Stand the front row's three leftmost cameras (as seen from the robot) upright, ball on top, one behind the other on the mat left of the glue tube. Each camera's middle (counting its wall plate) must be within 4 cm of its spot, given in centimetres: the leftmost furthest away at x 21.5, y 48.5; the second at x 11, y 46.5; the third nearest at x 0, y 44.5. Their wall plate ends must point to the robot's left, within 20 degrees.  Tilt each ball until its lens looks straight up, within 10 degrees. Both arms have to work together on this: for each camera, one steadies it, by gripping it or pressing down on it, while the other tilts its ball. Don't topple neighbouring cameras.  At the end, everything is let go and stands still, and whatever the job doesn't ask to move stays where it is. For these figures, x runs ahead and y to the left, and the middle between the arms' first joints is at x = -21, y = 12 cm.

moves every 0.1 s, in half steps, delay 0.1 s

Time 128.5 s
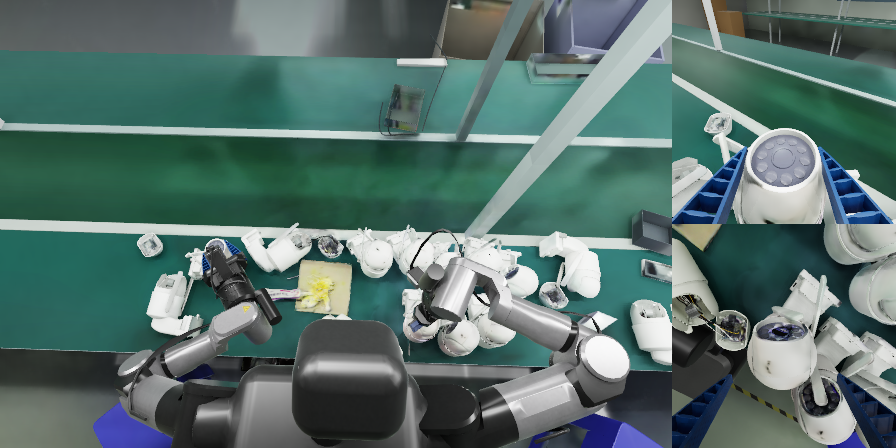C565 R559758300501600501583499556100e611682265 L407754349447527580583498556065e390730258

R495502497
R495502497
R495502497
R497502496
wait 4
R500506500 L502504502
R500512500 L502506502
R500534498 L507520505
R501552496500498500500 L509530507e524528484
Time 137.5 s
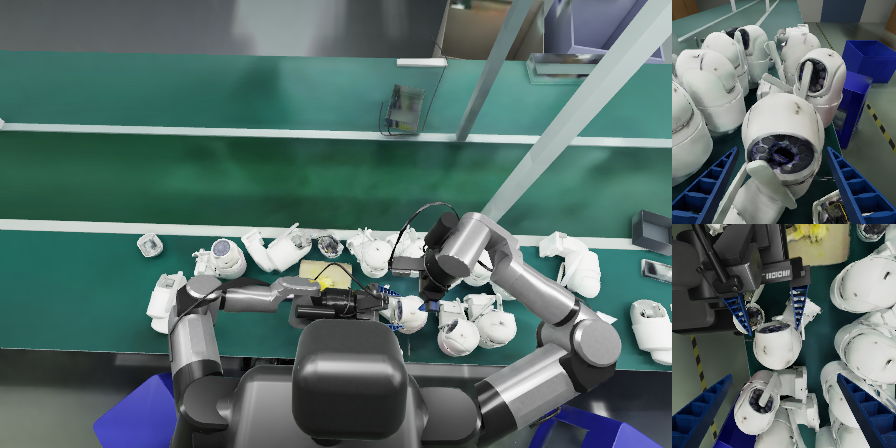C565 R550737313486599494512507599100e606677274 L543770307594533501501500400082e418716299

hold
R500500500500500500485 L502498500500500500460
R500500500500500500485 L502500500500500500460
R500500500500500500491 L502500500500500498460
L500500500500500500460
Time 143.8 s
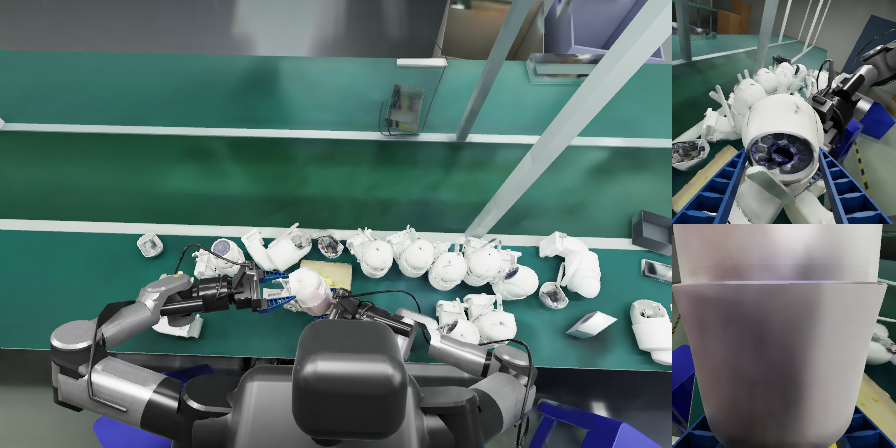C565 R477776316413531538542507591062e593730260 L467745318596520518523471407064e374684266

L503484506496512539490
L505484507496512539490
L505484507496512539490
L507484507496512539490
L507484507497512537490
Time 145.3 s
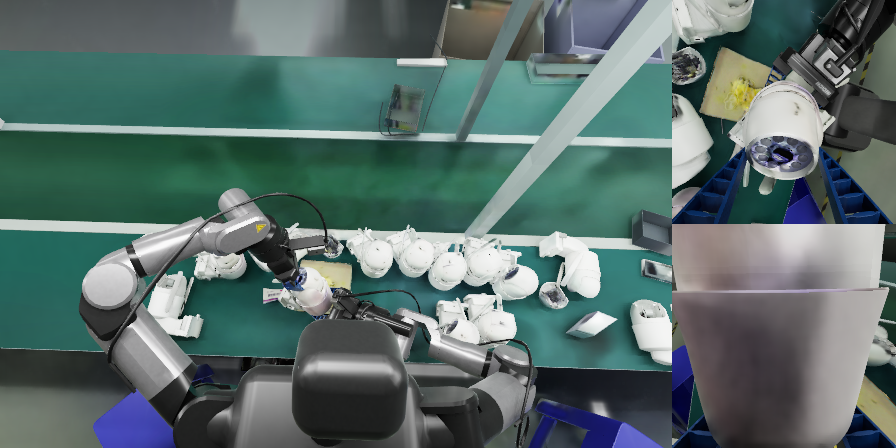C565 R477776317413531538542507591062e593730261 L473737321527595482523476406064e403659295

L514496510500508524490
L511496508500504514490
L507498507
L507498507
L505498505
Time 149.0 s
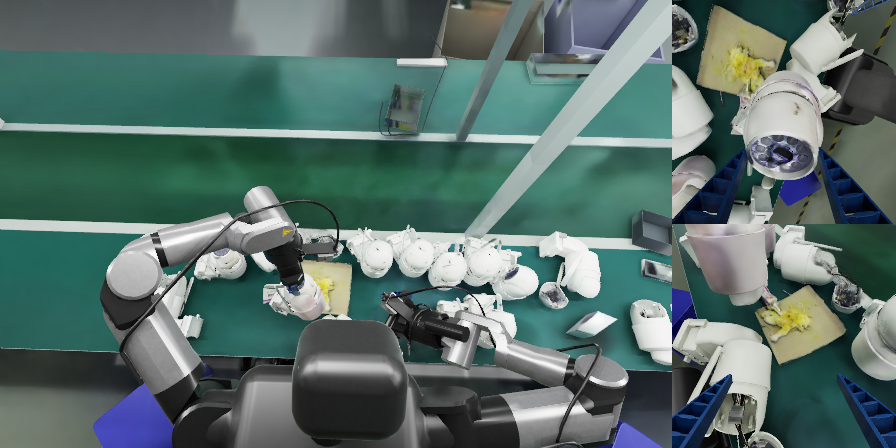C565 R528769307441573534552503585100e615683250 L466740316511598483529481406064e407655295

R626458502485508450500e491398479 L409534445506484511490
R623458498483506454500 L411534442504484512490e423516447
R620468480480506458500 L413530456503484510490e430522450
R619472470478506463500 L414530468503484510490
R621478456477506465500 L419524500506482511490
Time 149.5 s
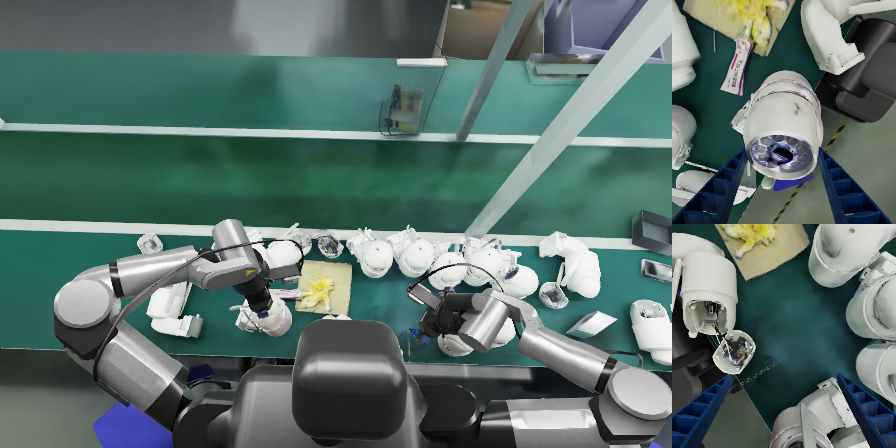C565 R560762300477596518556498583100e613663245 L443748305502599490544490411064e392657284

R618480452475506467500 L424520521506482513490
R601486457478506473500 L427516543506480513490
R584486467483504478500 L428514549504480514490
R552490480490502487500e493482495 L438512545504482512490e492518501
R527494492497502492500e494484499 L451510538503486510490e492518503
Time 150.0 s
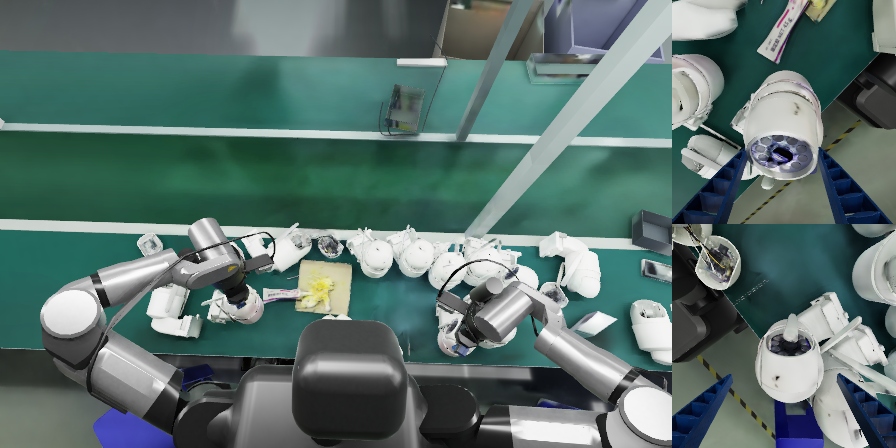C565 R583759290499600501558500581100e612658241 L425752315492600495559501419064e387659280

R511500494 L473508522503492504490
R504500499 L485504510
L496502501
R500498502
R498498502
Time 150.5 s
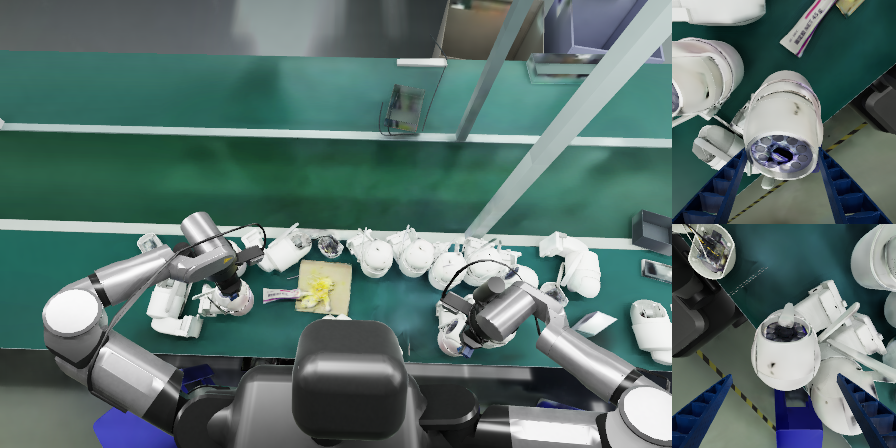C565 R585759290500600500559500581100e611657240 L421753318490599496561503421064e386661280

hold
hold
hold
hold
hold
hold
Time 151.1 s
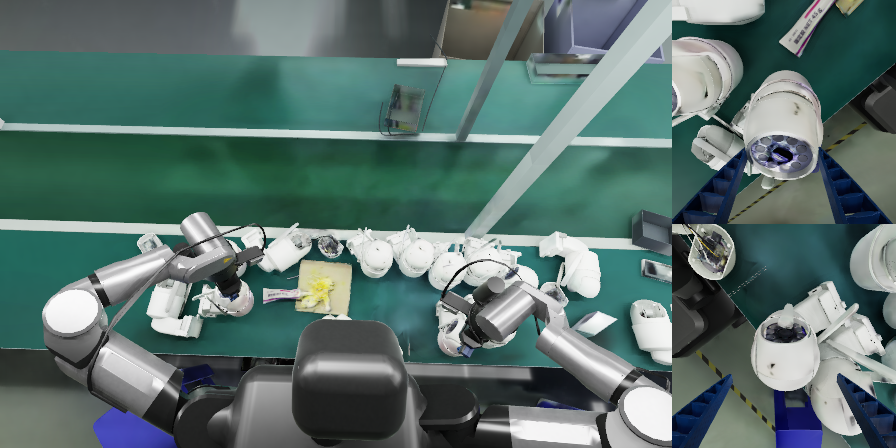C565 R585759290500600500559500581100e612657241 L421753318490599496561503421064e386661280

R500506500 L498502502
R500512500 L496506503
R500534498 L493518507500498500490
R499552496 L490530512502496500490
R499558494 L488536512
R499554494 L489536508
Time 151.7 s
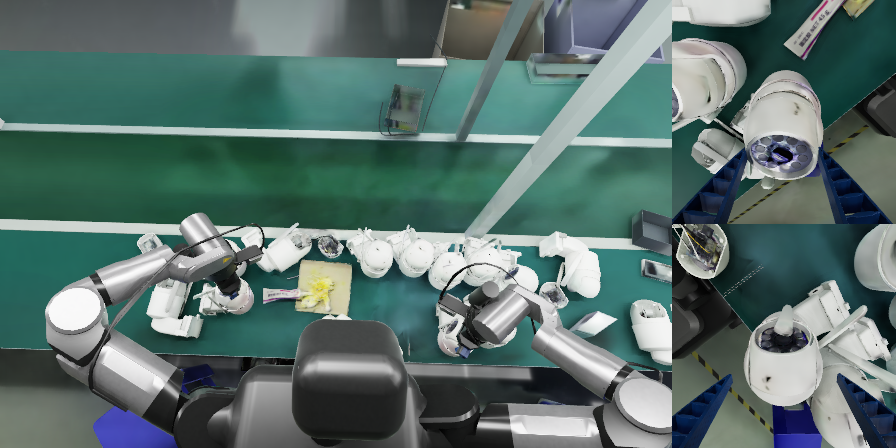C565 R585767290501600501559499581100e613661243 L419757320491600497563504422064e386662281

R499548496 L493530505
R499544496 L496522503
R500528498 L498514500e494514501
R500516498 L500508498e494514499
R500508500
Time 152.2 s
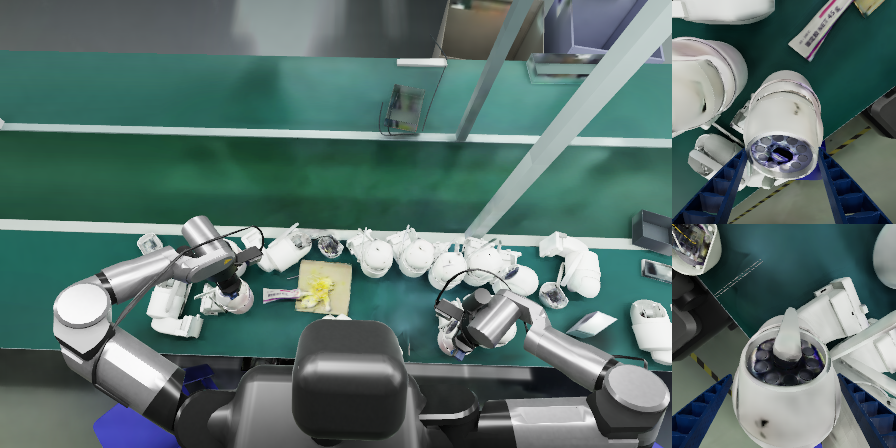C565 R585775289501600500559499581100e614666247 L418762321491599497563503422064e386665282

R500504500
hold
hold
R500502500500498502460 L500500500500500498520
R500502500500498502460 L500500500500500498520
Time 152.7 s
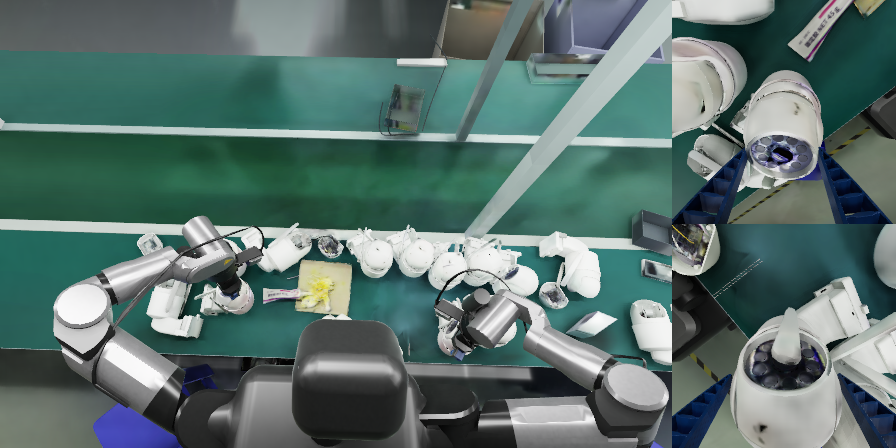C565 R585776290500600501558499582090e614667247 L418762321491600497562503422065e386665282

R502502498498502500460 L500496500500500500517
R502500498498502500460 L500492500
R500498498500500500460 L504472501
L506454501502500498500
R496490499500496500490 L524448500504502487500
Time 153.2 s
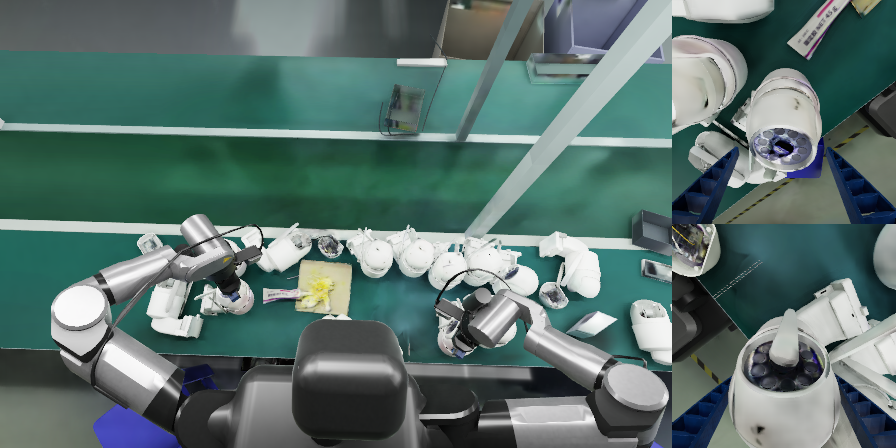C565 R585776290500600500559500581090e614667247 L419759321491600496563503422082e386665281

R494482501 L538452496505504479500
R473478508502484500490 L564476493507506465500
R456480515502474500490 L581496488507506452500
R428488517502460502490 L588510479506506447500
R414494521502452502490 L590512479508506444500
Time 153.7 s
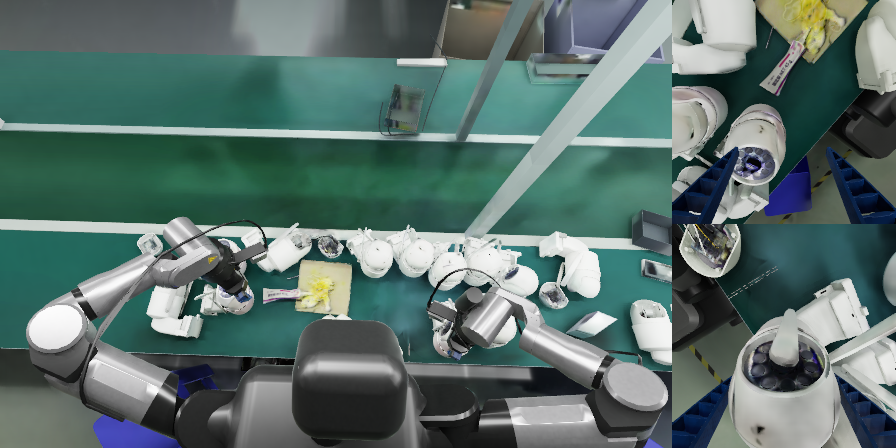C565 R579773289501600499548501588090e614669249 L434752319521598502558489419082e381663273

R406496524502450502490 L592514478508506444500
R412496531502450502490 L590516479508506444500
R426496545503452504490 L590518477508506444500
R435496556503454504490 L588518477506506447500
R452498562502460502490e472554555 L576516479504504455500
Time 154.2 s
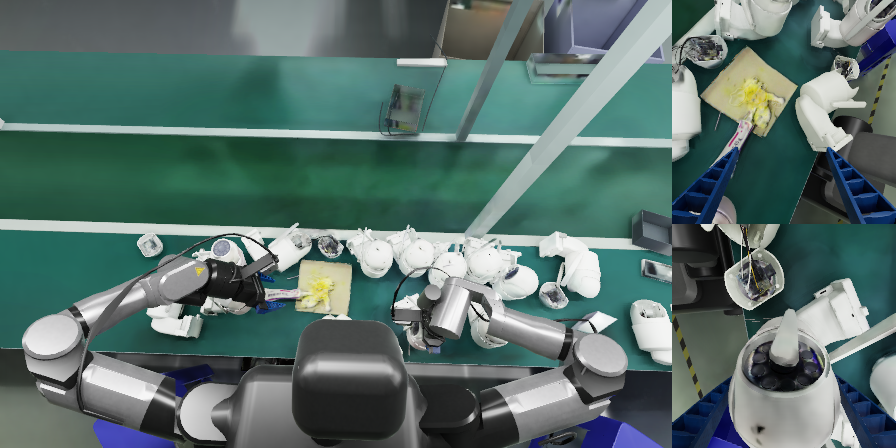C565 R558773297501600499502501600090e611685265 L461755314570571506538470412082e377670268

R456500559502464502490e471550549 L562514485503502463500e493562507
R468506545502476502490 L537510491501502478500e494548503
R479508533502484502490 L518506495498500488500
R491510520502492500490 L506502499
R496510511
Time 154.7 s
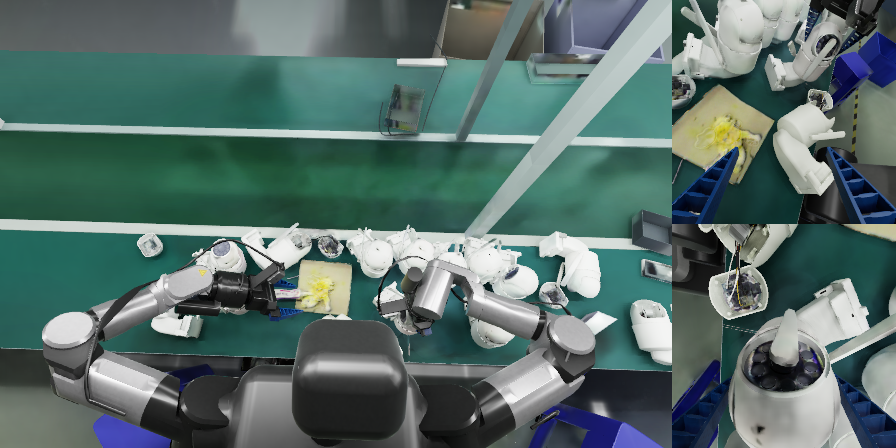C565 R552775306500600500482500598090e606693273 L470757312582557505530465412082e376679269

R497506505
R498504502
R496502503
R496502503
R496502503
R496502503
R496502503
R496502503
R496502503
R496502503
R496502503
R496502503
R496502503
R496502503
R496502503
R496502503500498502514 L506502499502500498500
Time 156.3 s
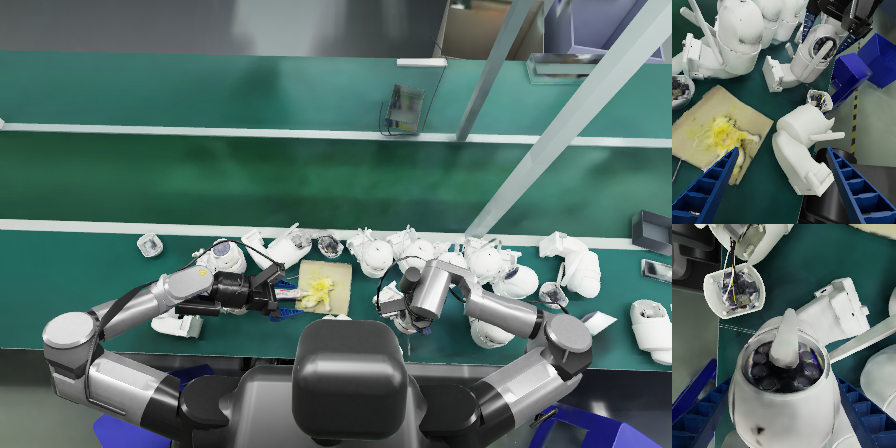C565 R552776307501600500482500598090e605694274 L470757312582557506530465411082e376680270

R496502503500498502512 L514502498
R496496503500500502510 L544506494508502497500
R498490502 L569510490515504494500
R498470502 L602512479521506489500
R501450504 L618518477522506487500
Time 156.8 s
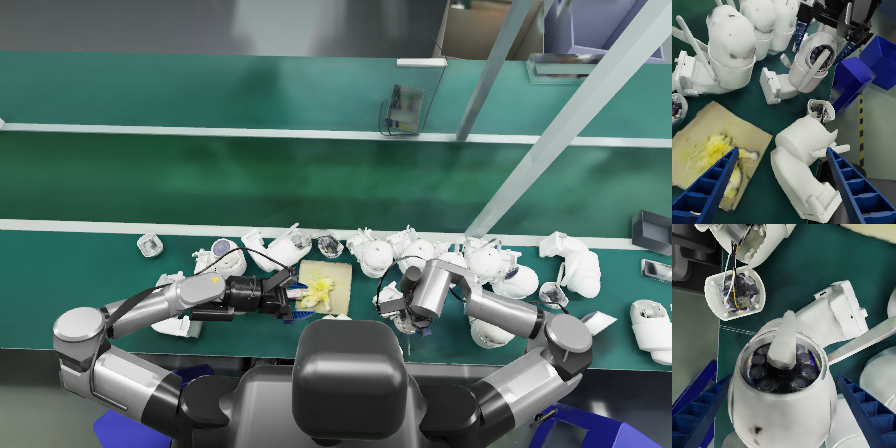C565 R552774306500600499482501598100e606691273 L484759311585552511528474408082e380686275

R501424508505500505500 L627518471522506487500
R503406508505502509500 L628518475524506486500
R510392511511508517500 L629516473527508488500
R512386512514512524500 L626518475525508488500
R516400512514514524500 L606516478521506489500
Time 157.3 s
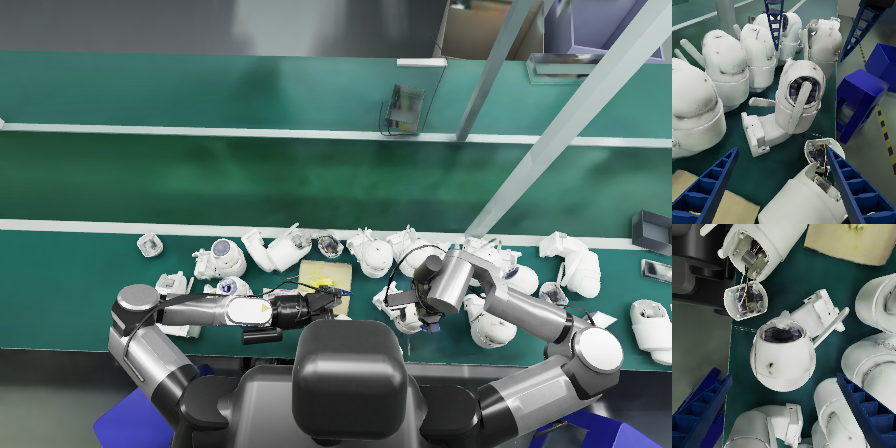C565 R552754307490599503486496599100e609680267 L513762306591539517522491403082e392701289

R515418508511512521500e517432421 L588514483517504491500e574548536
R511452504506508513500e507460448 L553512488509502495500e550524523
R509476505503504506500 L527504494506504497500
R504490501 L508504501
R502494502
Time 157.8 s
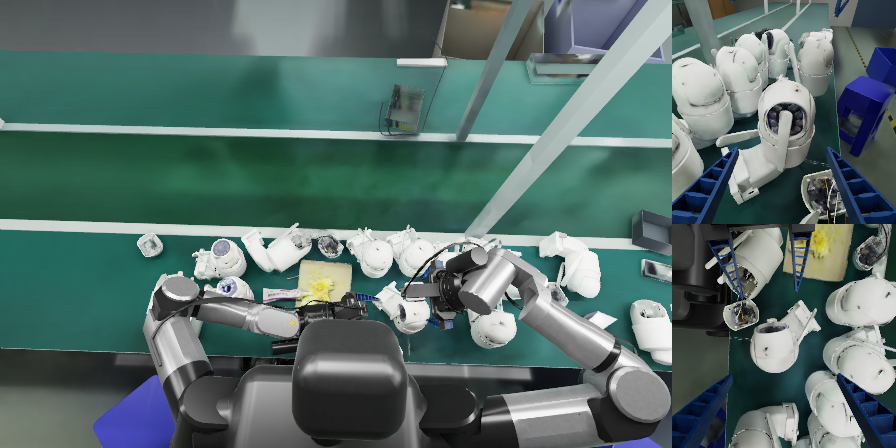C565 R554739308477597510494489599100e613668253 L529765303593532517518500402082e405710296

hold
hold
hold
hold
hold
hold
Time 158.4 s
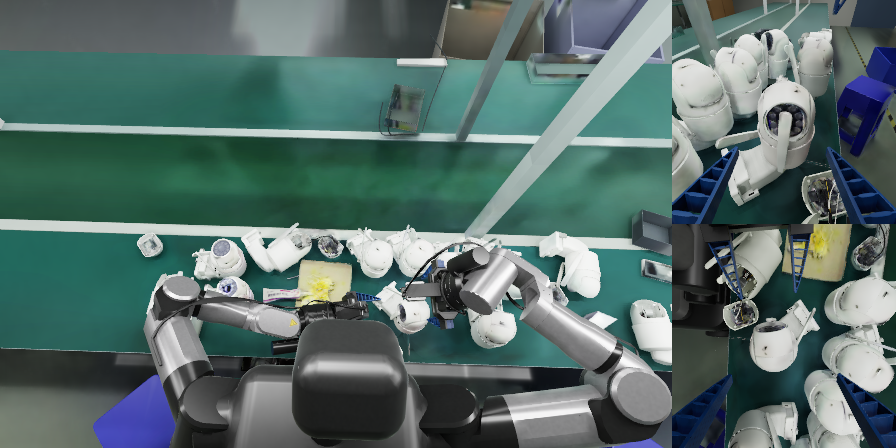C565 R554739308477597510494488599100e613667253 L529765303593532517518500402082e407711296

hold
L504502499
L510504501
L529508502
L543512504
L547512503
L545514505
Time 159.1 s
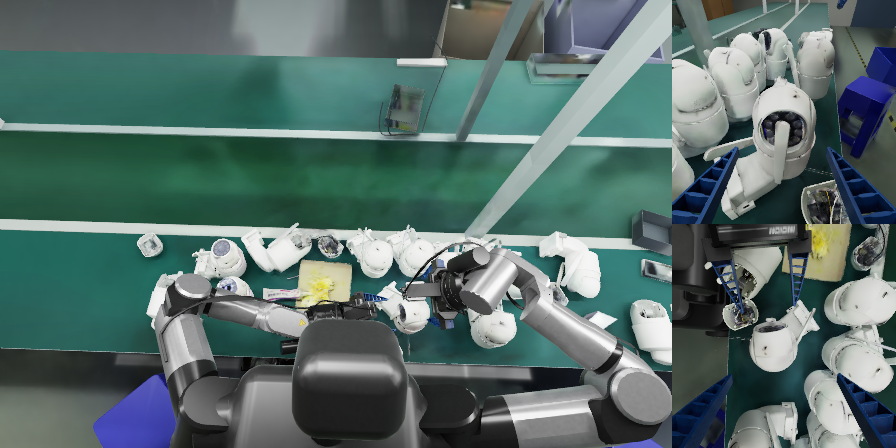C565 R554739308477597510494488599100e613667253 L537767304593532517518500402082e413713298

L539512506
L533510507
L521508507
L513504504
L506500501
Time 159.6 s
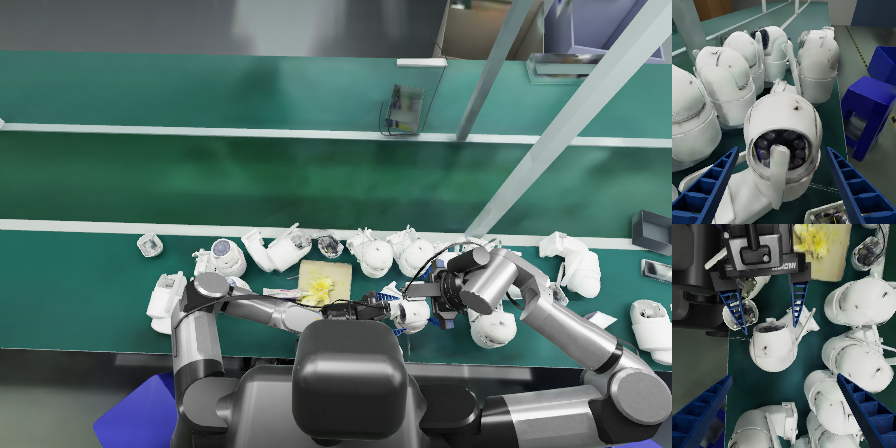C565 R554739308477597510494488599100e613667253 L544770305593532517518500402082e420715300

hold
hold
hold
R500500500500500500485 L500498502500500500460
R500500500500500500485 L500498502500500500460
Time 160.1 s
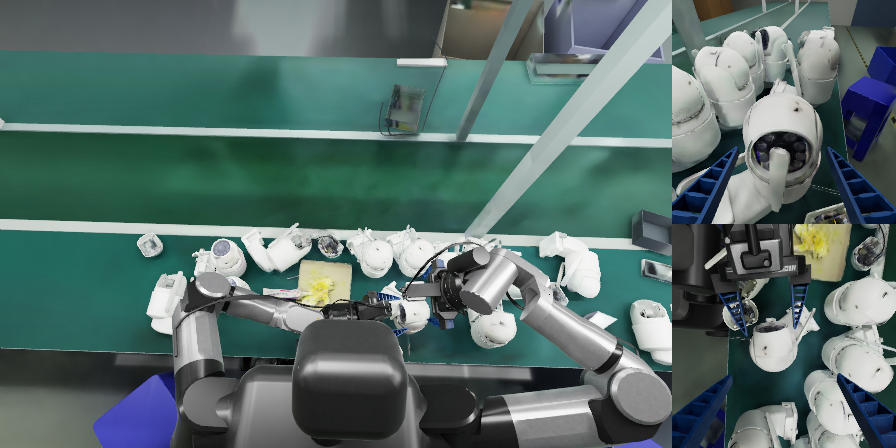C565 R554739308477597510494488599095e613667253 L544770305593532517518500402069e421715300

R500500500500500500491 L500500500500500500460
L500500502500500500460
L500500502500500500460
L498500502500500500460
L498496502
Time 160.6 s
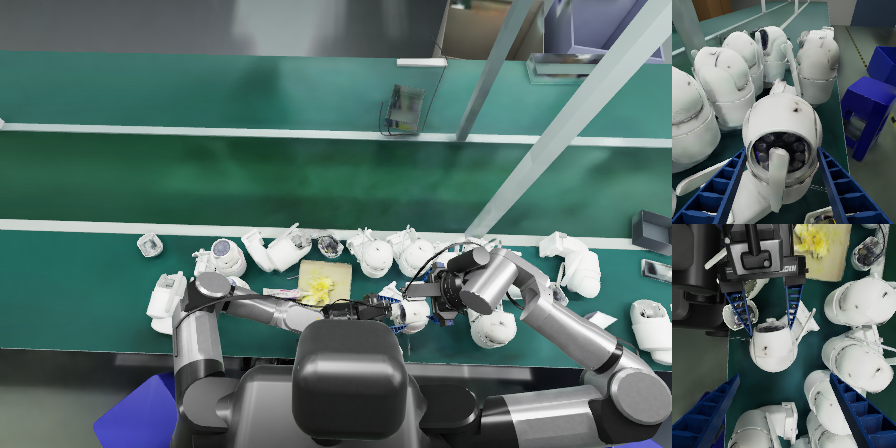C565 R554739308477597510494488599086e613667253 L544769305593532517518500402064e420715300

L498494502
L494478501
L490464499
L475442496497508494490
L463430493493512491490
L447420494490514485490
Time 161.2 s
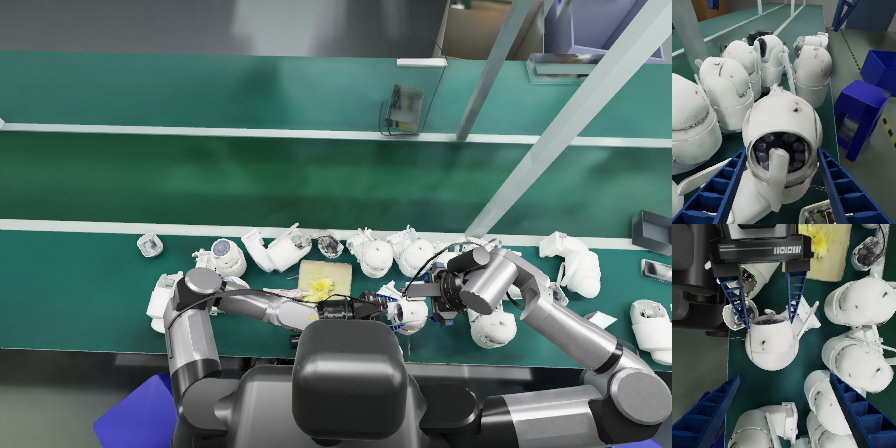C565 R554739308477597510494488599086e613667253 L539760304595530512514496401064e413711298

L435416487487518482490
R494504503500502502500 L421432501485510480490
R490508503501502506500 L416444518485500480490
R469528507502506516500 L409470538487484484490
R453544509502510524500 L406484550490474485490
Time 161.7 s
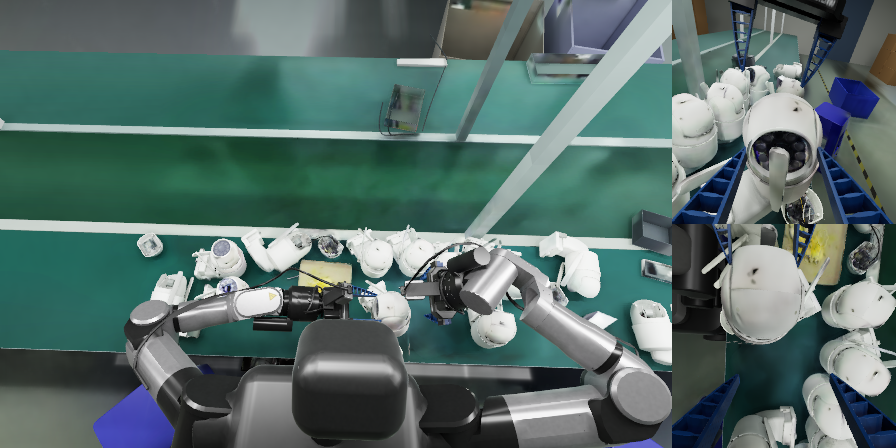C565 R551741310471595513497486599086e613668253 L520744305599515504507483402064e392717278

R433564512503514536500 L401500555490470487490
R419574514504518544500 L399502557490468487490
R424576505503522546500 L400506559490468487490
R430568502503524546500 L403506557490470487490
R441560499505526546500 L420504546492474489490
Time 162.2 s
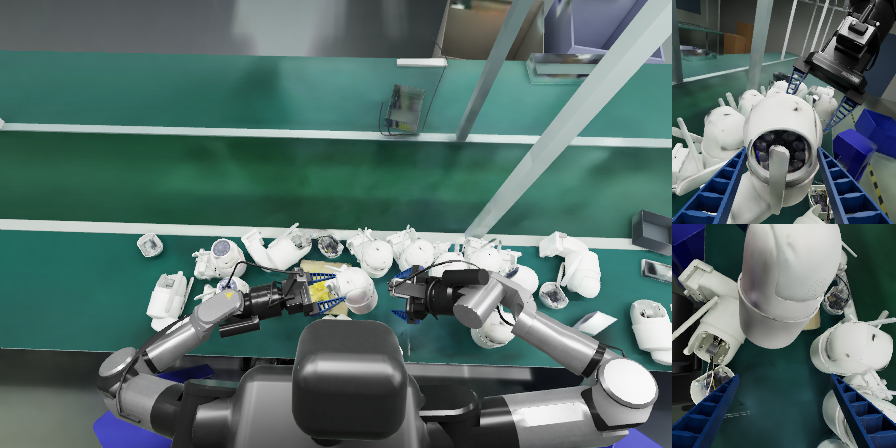C565 R532756316442577527520482596086e614678251 L495745320595506530530474408064e384723256

R445552496507528546500e506574475 L435500536495478491490e502518445
R452550491506528544500e503590467 L462498520497488492490
R452546491506528544500 L481498511497494496490
R463540495505526536500 L496496501
R467532497503522532500 L500494500
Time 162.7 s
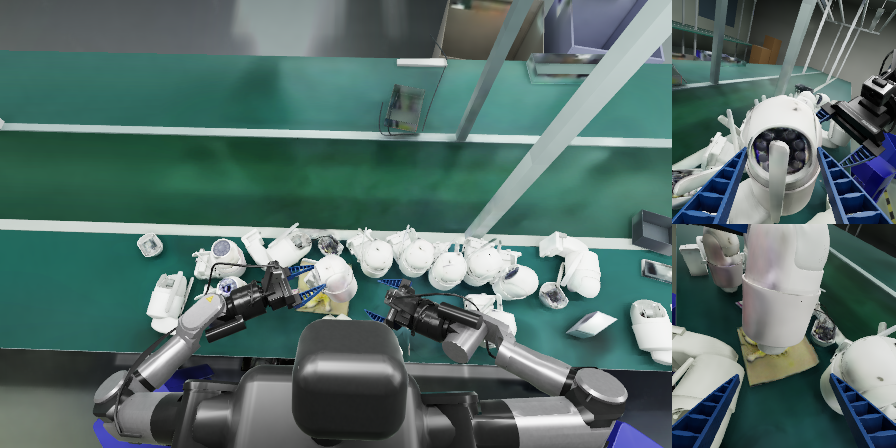C565 R520766316427548548548486587086e614697245 L485746326592504540539469413064e383726247

R482520499501514520500e484552476 L502494498
R489516496499506508500 L502494498
R496506501 L502494498
L502494498
L502496498
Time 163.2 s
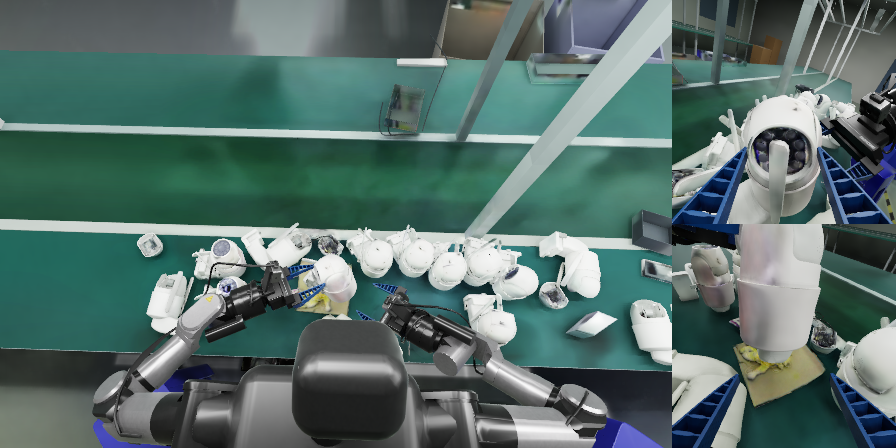C565 R517769316426541553555490583086e612708239 L485746326592503540539469413064e383725247

hold
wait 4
R492504503500502502500
R482508505499502504500
R456520515496504513500e469562498
R435530524494506517500
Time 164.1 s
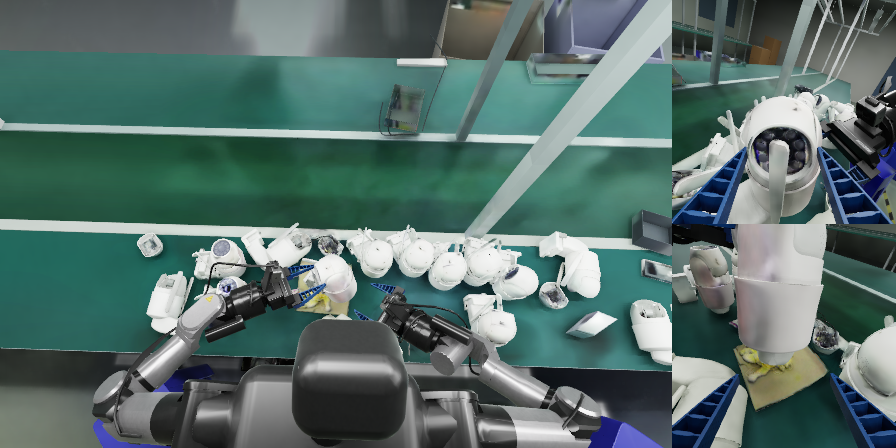C565 R513771318426539554556493582086e608715239 L486745326592503540539469413064e383725247

R425528527492506517500
R430522531494506515500e441576513
R442512535499504508500e450558517
R448504532
R467498525
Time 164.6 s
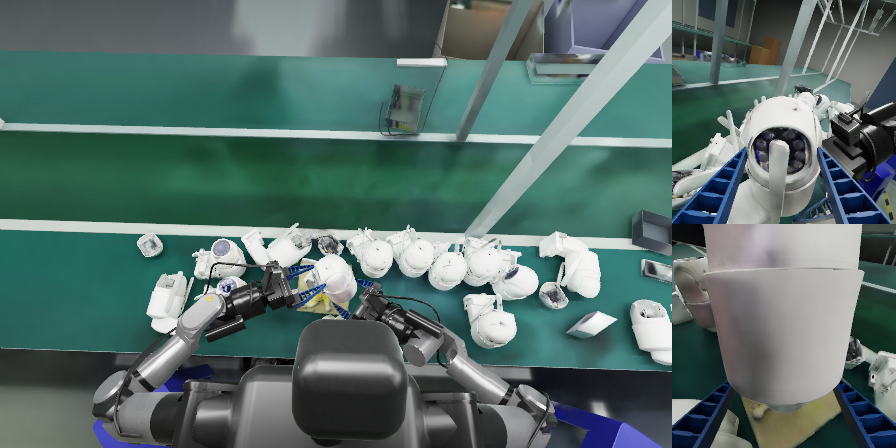C565 R497777324424535555559502581086e597731240 L486745326592503540539469413064e383725247

R482496517
R493500507
R497498505
hold
hold
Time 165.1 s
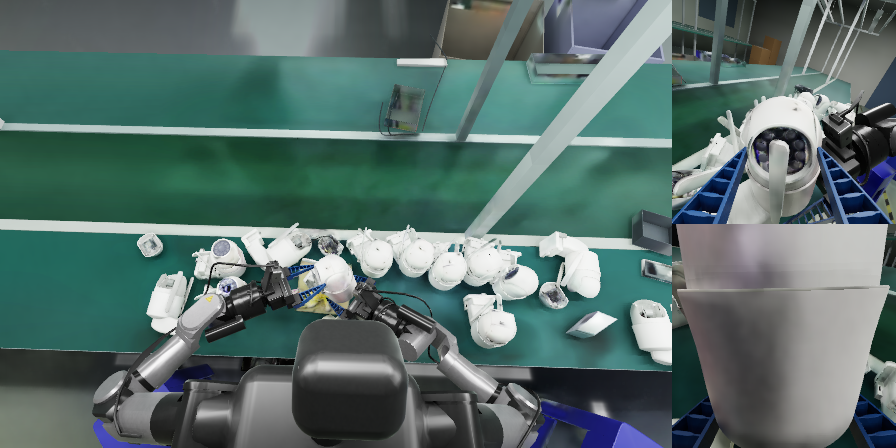C565 R495777326424534555559502580086e593735241 L486745326592503540539469413064e383725247

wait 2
R498498500500500502460
R500498500500500502460
R500502498500500500460
R500498500500500500460
R500498500500500500460
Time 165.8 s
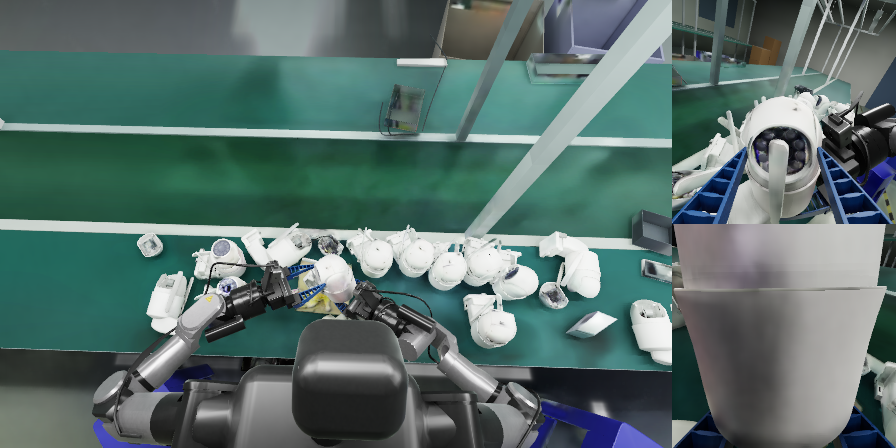C565 R495777327424534555559502580059e593735241 L485745326592503540539469413064e383725247

R500498500500500500460
L500500500499502504490
L500498500497502507490
L500494502492506517490
L503492504488510528490
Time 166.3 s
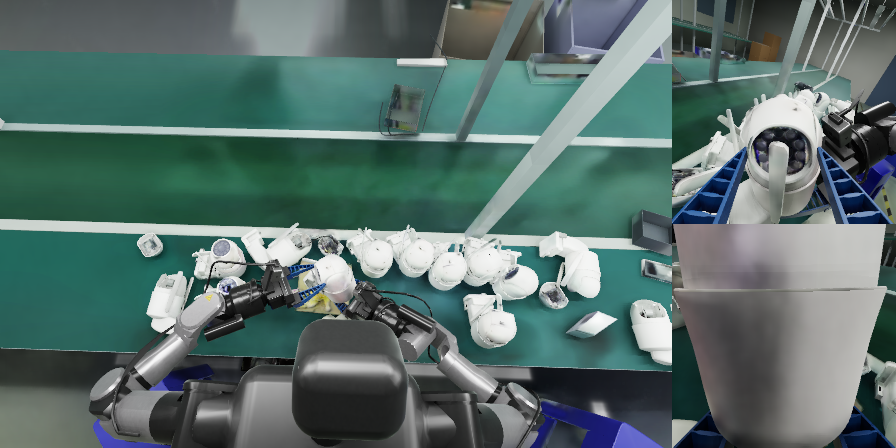C565 R495777326424534555559502580059e593735241 L485745326592507538539469413064e381721250

L505488503489514534490
L505490503489514536490
L505488503489514536490
L503488506489512534490
L505486505489512534490
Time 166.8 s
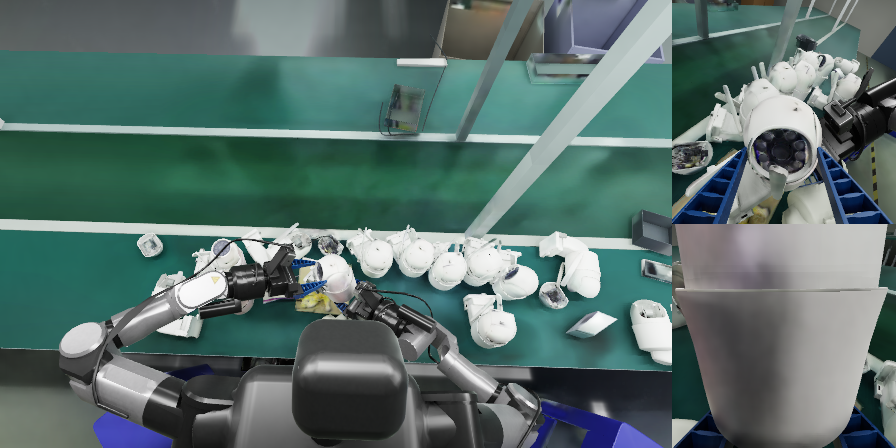C565 R495777326424534555560502580059e593735241 L486743327589538526539469413064e377694270

L505486507489514534490
L507486507489514534490
L509488509491512534490
L511488508491512534490
L512488510489514532490
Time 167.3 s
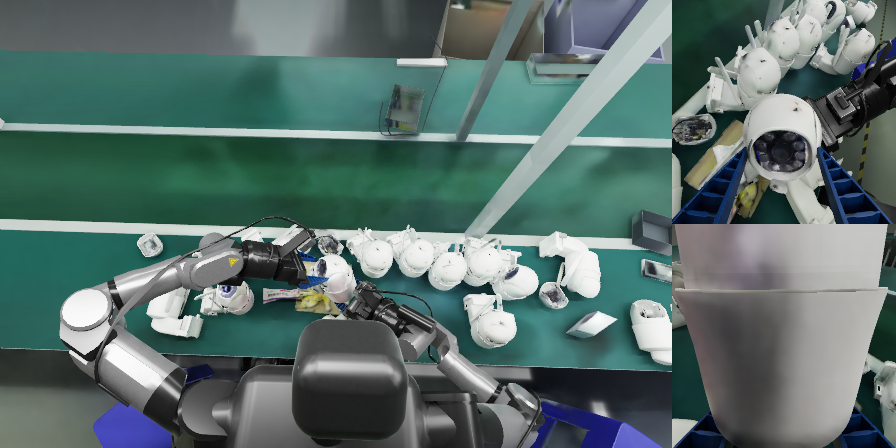C565 R495777327424534555560502580059e593735241 L487741328573568509539469413064e387676285

L512488510489514532490e557488556
L514490510489512532490e565490555
L516490512489510532490
L516490512489510532490
L516492512489512532490
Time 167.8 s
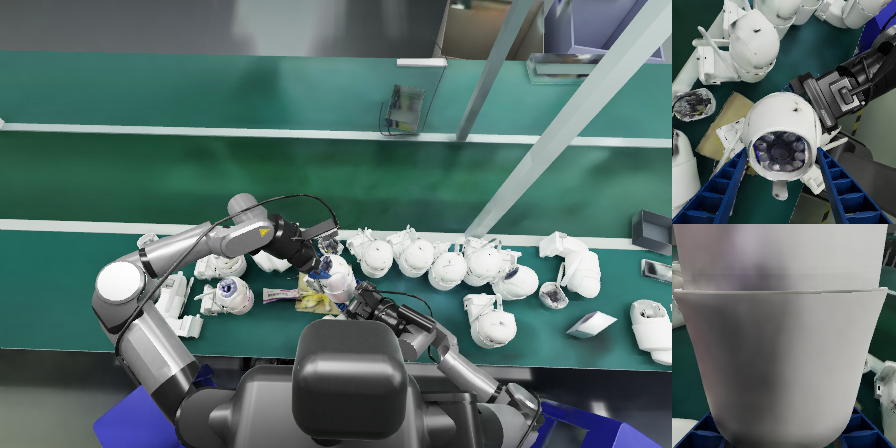C565 R495777326424534555559502580059e593735241 L489739329549587492538470412064e404671299

L516494512488512530490
L518494512488510530490
L518496510488508530490
L515496508493506521490
L513498506497502510490
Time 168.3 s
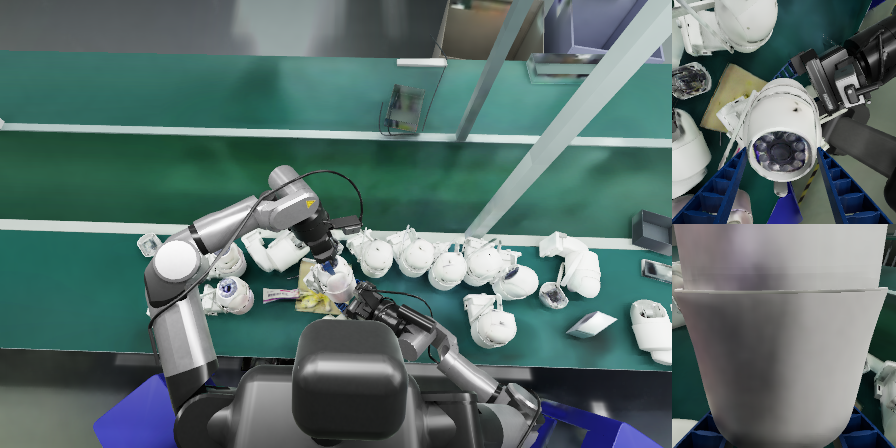C565 R495777327424534555560502580059e593735241 L492738331522595478537471412064e425668307

L509500507e524482498
L509500505e512482496
L507498505
L507498505
L507498505
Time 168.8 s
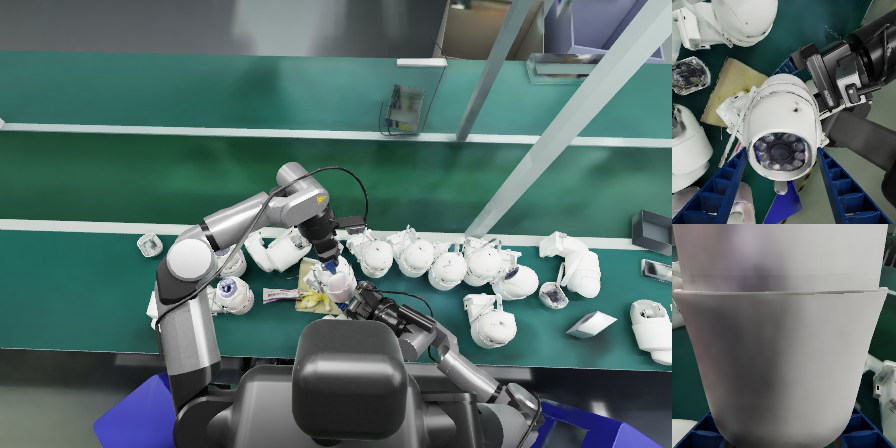C565 R496777327424534556560502580059e593735241 L492738331520595477537471412064e430666307

L507498505
L507498505
L507498505
L507498505
L507498505
L507498505
L507498505
L507498505
R498500498500498500540 L505500503
R498500498500498500540 L500500502500500500490
R502500500500500500537
R508508497500502500517 Le507480495
R520518487 L501498504e505474493
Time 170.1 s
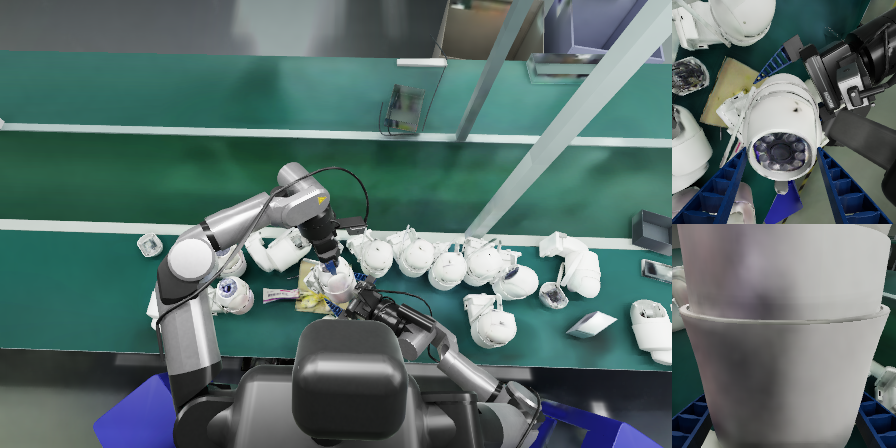C565 R495775327423532556559502581099e594734242 L492738330520595476536470412064e430666307

R529524478 L499496508
R545520465 L499496506
R556510457 L501498506
R566498452 L499498504
R569492447 L498500502e503482493
